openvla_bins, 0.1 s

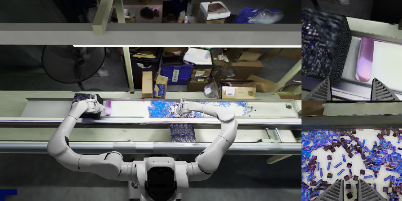R 271 103 1559, 2 17 99, 100 3 -2, 23. L -427 70 1399, -10 11 99, 98 -16 12, 71. Camera 1381, 0 -56 -83

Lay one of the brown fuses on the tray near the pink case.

128 128 128 128 128 128 49 128 128 128 128 128 128 153
